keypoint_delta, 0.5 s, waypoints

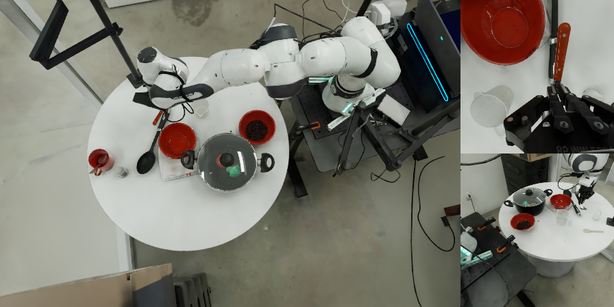R -289 1320 595, -1 99 -10, -94 2 34, 11. Camera 1430, 0 96 27, 100 0 0

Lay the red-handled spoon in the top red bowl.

R557496361476484441496483428
